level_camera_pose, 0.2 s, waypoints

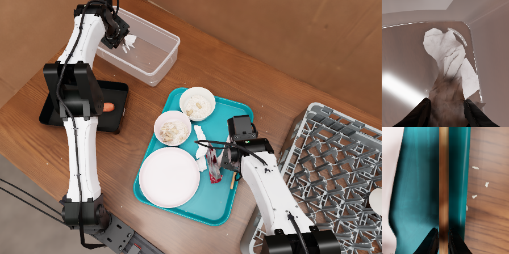R 140 747 181, 9 98 16, 96 -4 -29, 7. L -265 705 640, 0 87 49, 64 -37 67, 25. Camera 773, -1 93 37, 100 1 0
R535687295509598516596496471007 L434676410500587549564463567025

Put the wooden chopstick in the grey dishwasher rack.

R534668300507597524595500470003 L434656407500583556564457564026
